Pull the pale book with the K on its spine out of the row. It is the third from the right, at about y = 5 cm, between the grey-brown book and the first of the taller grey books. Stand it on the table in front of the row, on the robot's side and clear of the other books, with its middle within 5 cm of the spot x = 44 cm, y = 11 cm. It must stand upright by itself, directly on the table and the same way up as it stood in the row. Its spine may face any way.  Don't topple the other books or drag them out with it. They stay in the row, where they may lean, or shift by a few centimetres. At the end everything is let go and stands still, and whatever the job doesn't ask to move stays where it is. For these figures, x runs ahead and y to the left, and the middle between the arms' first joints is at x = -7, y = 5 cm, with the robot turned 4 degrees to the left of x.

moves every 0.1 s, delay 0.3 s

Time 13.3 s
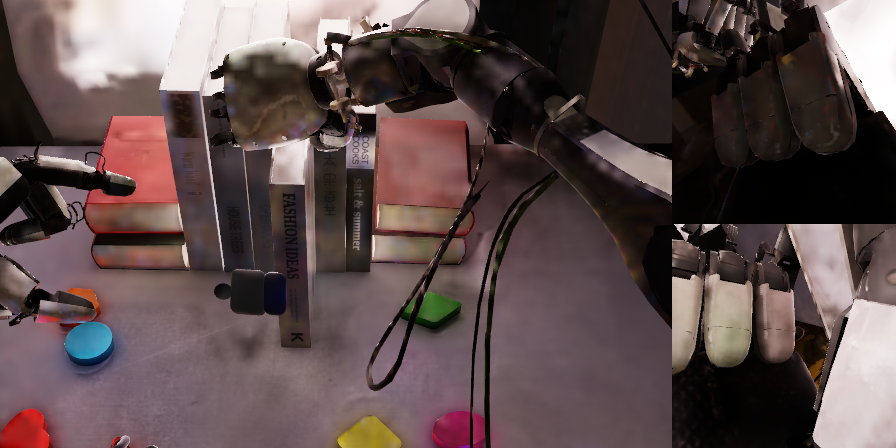C545 R490641422500598518600501498032 L447649392597505477522455587096

R500493493
R500491482
R500491472
R500491471
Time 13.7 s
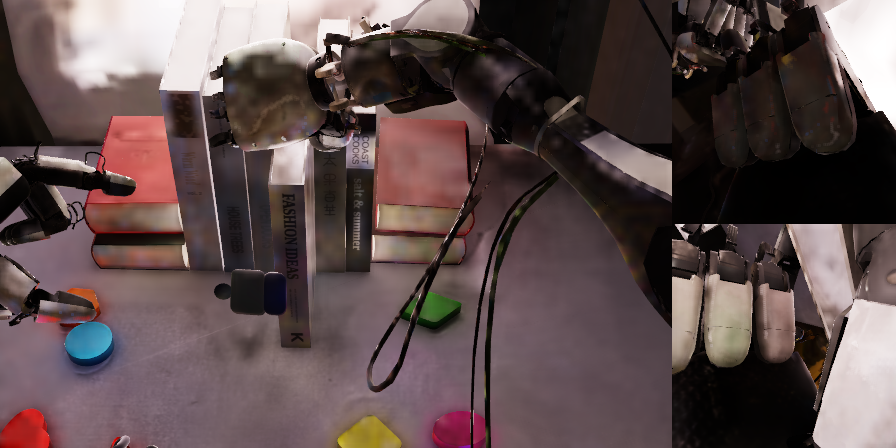C545 R489641421501598518600500498032 L447649392597505477522455587096

R500492476
R501492482
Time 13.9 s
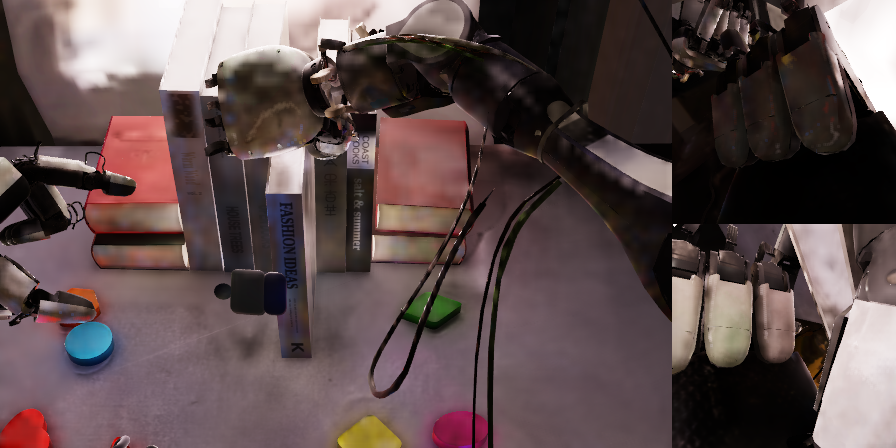C545 R489640416501599516600499499032 L447649392597505477522455587096

R501493486
R500493490
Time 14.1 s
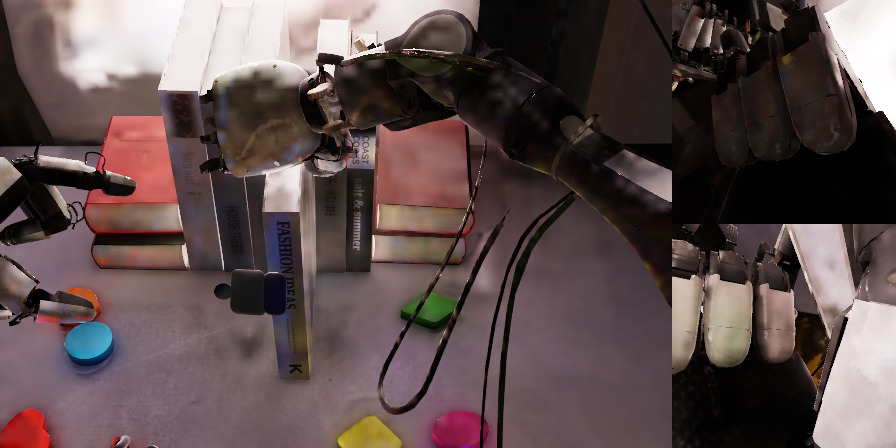C545 R489640410501599515600499499032 L447649392597505477522455587096

R500493493
R500493495
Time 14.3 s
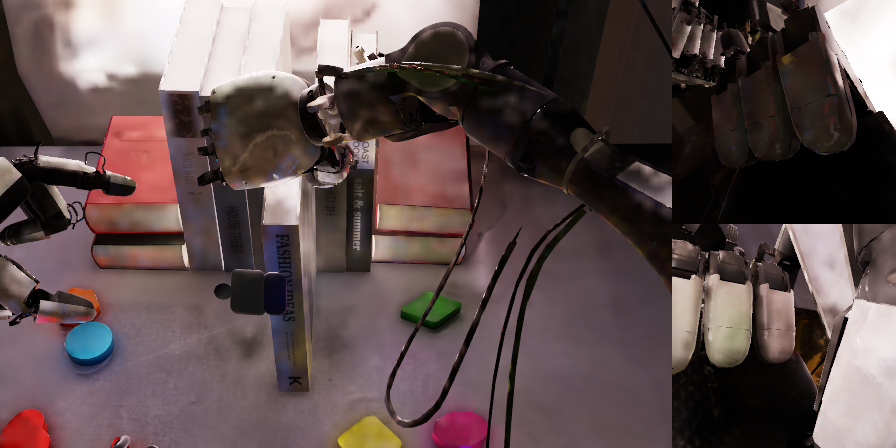C545 R489640407501599516600499499032 L447649392597505477522455587096

R501494496
R500494495
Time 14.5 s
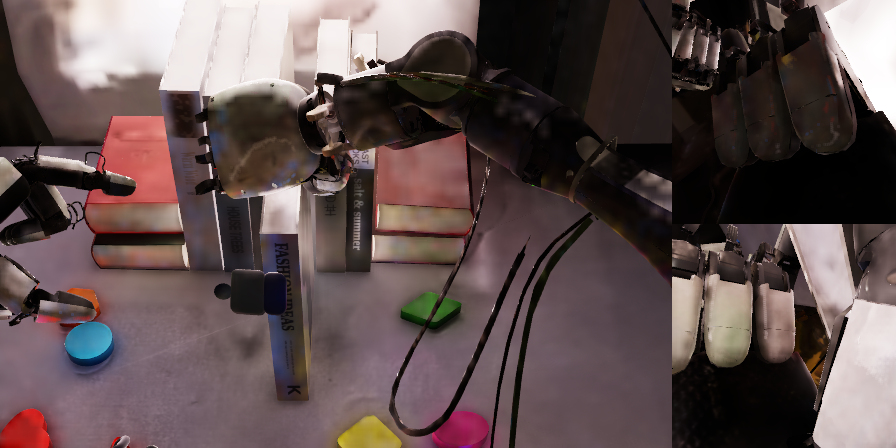C545 R488640404501599515600499499032 L447649392597505477522455587096

R500494495
R500494496
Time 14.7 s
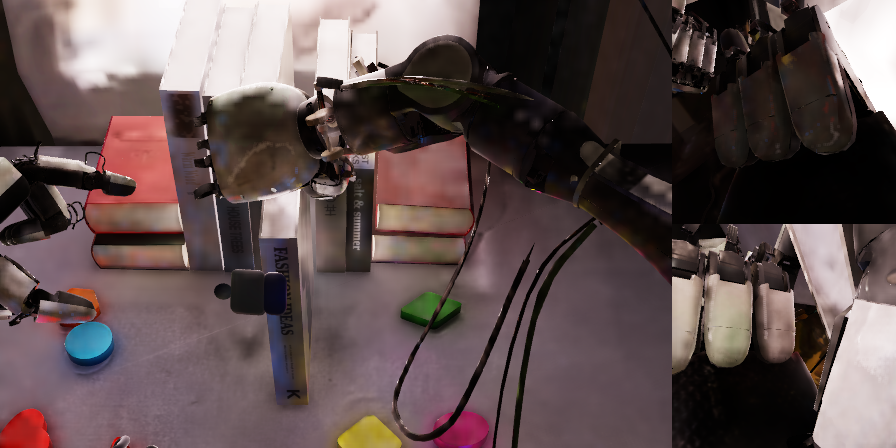C545 R488639403501599516600499499032 L447649392597505477522455587096

R500494499
R500494502
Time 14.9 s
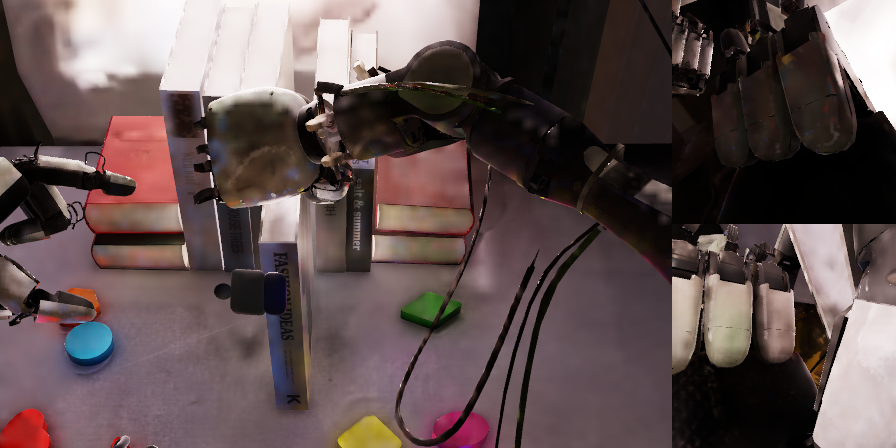C545 R488639401501599516600499499032 L447649392597505477522455587096

R500494504
R500494504
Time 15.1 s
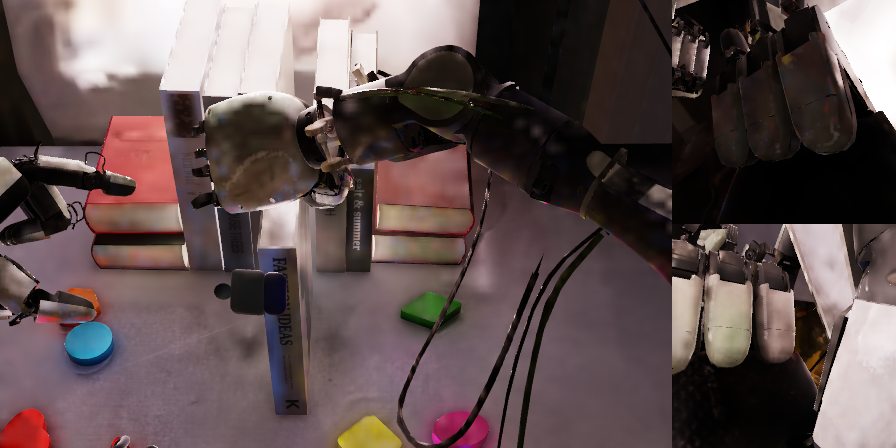C545 R488639400501599515600499499032 L447649392597505477522455587096

R500495504
R500496503
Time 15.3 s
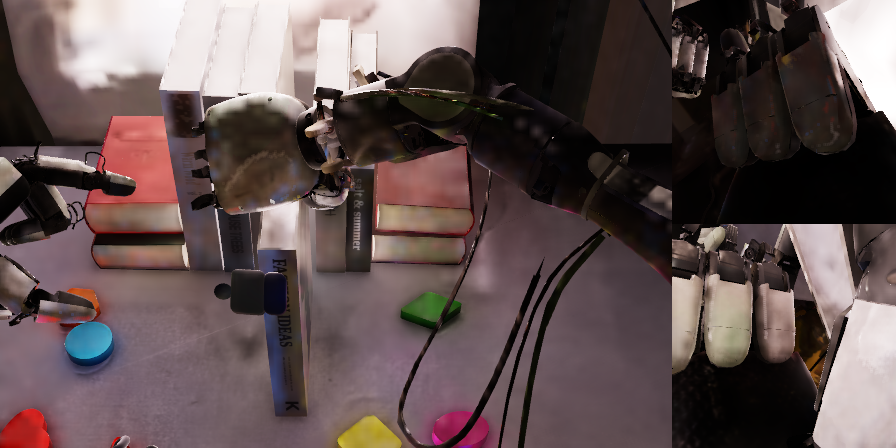C545 R488639400501599516600499499032 L447649392597505477522455587096

R500498501
hold
